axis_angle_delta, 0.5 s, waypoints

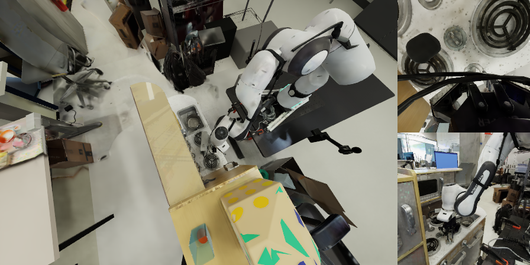R 604 99 100, 1 2 -100, -42 -91 -2, 26. Camera 761 194 986, -9 -26 -96, -93 36 -1

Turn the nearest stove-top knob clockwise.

position: -0.3 0.3 -0.6; rotation: -0.62 0.32 0.72 1.7; gripper: 2.6
